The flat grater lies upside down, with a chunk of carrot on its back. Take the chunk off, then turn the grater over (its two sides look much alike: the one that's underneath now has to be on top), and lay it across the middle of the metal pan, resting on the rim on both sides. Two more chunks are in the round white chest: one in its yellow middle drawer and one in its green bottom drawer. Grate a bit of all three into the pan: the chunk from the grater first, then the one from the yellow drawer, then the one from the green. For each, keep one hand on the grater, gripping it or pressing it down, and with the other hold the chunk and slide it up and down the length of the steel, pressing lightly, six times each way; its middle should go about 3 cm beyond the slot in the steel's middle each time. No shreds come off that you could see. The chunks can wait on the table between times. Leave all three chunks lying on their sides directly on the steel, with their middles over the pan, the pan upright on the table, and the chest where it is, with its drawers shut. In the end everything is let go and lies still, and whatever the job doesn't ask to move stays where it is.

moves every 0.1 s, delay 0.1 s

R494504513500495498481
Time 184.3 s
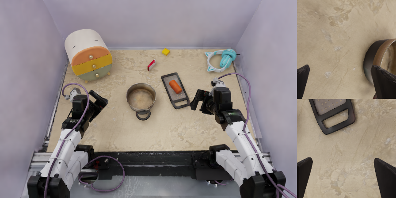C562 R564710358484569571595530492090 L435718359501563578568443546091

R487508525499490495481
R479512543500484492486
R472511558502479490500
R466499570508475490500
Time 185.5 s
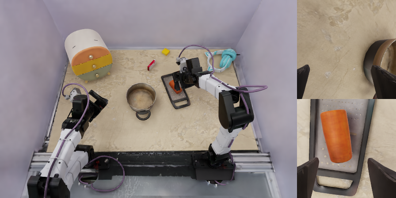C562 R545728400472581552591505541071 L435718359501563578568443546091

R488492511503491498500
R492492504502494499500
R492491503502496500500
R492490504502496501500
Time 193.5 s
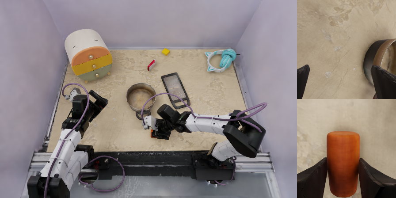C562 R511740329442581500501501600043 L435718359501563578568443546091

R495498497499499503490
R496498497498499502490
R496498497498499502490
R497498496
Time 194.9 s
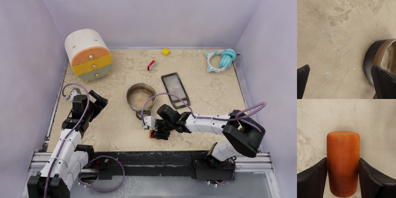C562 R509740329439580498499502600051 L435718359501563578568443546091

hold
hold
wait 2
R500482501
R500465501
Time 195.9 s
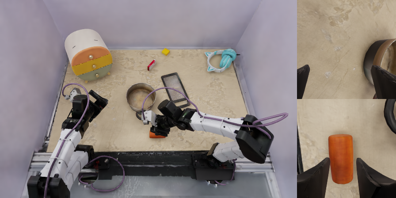C562 R508727331436577504508502600039 L435718359501563578568443546091

R534504528494551495500
R535508529494554495500
R537509529495555495500 L515498494502511503474
R537507531496556496500 L530496489504522507474
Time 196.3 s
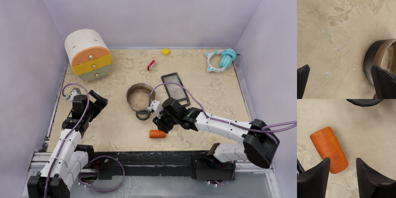C562 R514726337444579525549507587038 L435718359501563578568443546087

R538507531497557496500 L546495483506534511481
R538507532497557496500 L555494479508541513500
R538506532497557496500 L557496477508543514500
R537505533497557496500 L556499476508544515500
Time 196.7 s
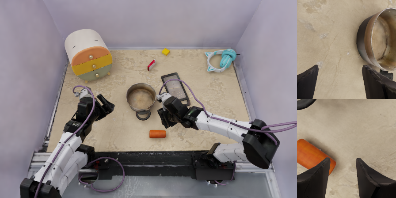C562 R522728345463582543584510553038 L448716355519559578582447520065

R536501534499557496500 L556500477509545516500
R536500533500556496500 L557499479510545515500
R538501531499556495500 L559497481512546514500
R540501529499556495500 L561490483514546512500
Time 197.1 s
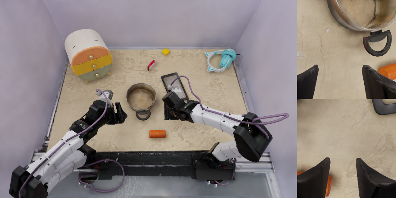C562 R529729353488585551599511505038 L465719347543562566589461479065

R541501527499556494500 L563482486516547510500
R542501525499556493500 L566476489517547508500
R543501523498555492500 L567477489516547507500
R544501521497555492500 L567481486515547507500
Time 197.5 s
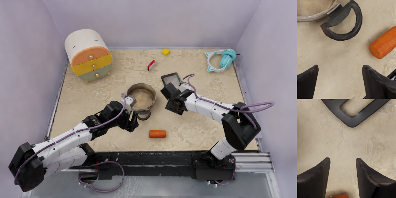C562 R535730363514588546589510455038 L481720340559567546575476438065

R545501519497554491500 L566485483514548506500
R545500517496554491500 L566487481514549506500
R542500512496548490500 L566490480513549506500
R540499507496542490500 L565495479512550507500
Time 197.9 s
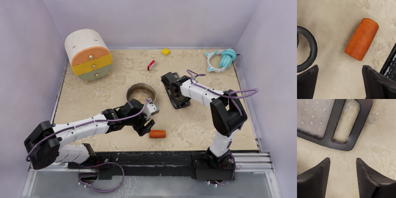C562 R542731372533590530555507417038 L500721335566572523542489410065

R533498497496528490500 L548507482509539505500
R527496492497516490500 L530516486506528503500
R521496489497508491500 L513512490504517501500
R518496491497504491500 L511502495503511498500
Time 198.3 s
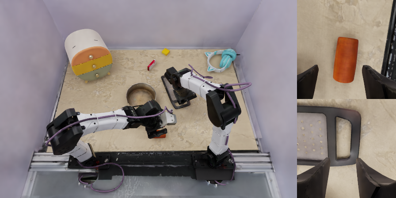C562 R547732375541590517530505405038 L513725331564577505510498401065

R517496493497502491500 L511495496502507496500
R516496493498501492500 L511494496501506496500
R515496494498501492500 L510494496500505496500
R512498496498500493500 L509494495500505496500
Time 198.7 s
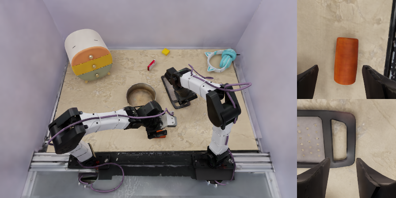C562 R548731374544589515528503404038 L513726331564577504506500400065

R508498497499500495500 L509494496500504496500
R504499499 L507495498500502497500
L505496500
L503497501
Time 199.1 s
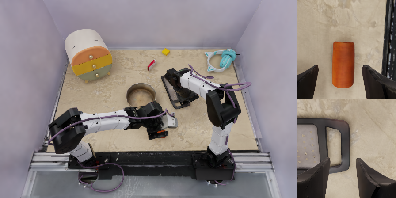C562 R551731373549586514528500404038 L515725330566575501502500400065

L502498501
L502498502
L501498502
L501498501
hold
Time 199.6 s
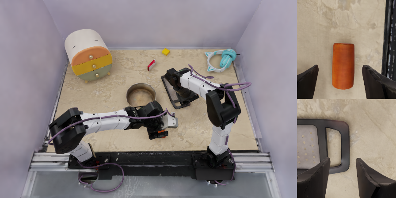C562 R551730373549586514528500404038 L516725330566575501502500400065

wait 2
R499510500 L501509501
R499518499 L503519501
R500518499 L502519500
R501523496 L500524499500500501500
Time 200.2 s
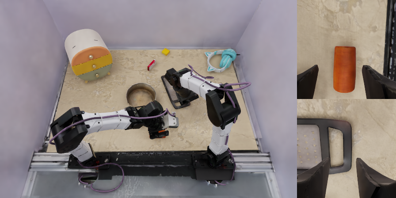C562 R551732374548586515528501404038 L517726331567574502502500400065

R501522496 L497525497
R501522496 L495527497
R501520496 L494527496499500503500
R501518497 L493523497499500503500
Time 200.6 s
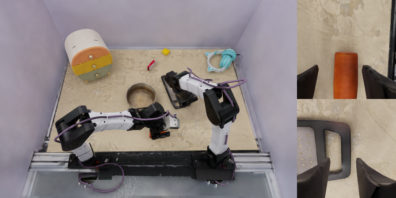C562 R551737373548586515528501404038 L519731331568573502502501400065

R501516497 L494521497
R501515496 L493521496
R501515495 L492522496499501503500
R501515494 L491522495499501503500
